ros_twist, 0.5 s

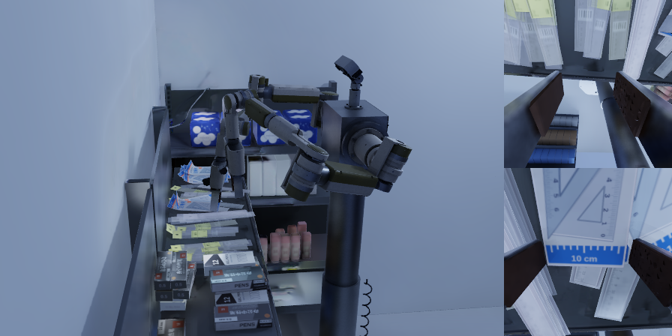R 518 52 25, 13 5 -99, -16 -98 -7, 83. L 451 243 153, -7 -3 -100, 8 -100 2, 50. Camera 566 1774 793, -10 -93 -34, -99 11 0

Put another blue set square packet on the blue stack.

right_twist: {linear: {x: 0.001, y: 0.007, z: -0.002}, angular: {x: -0.02, y: 0.00, z: -0.01}}
right_gripper: {position: 0.084}
left_twist: {linear: {x: 0.000, y: 0.000, z: 0.000}, angular: {x: 0.00, y: 0.00, z: 0.00}}
left_gripper: {position: 0.049}
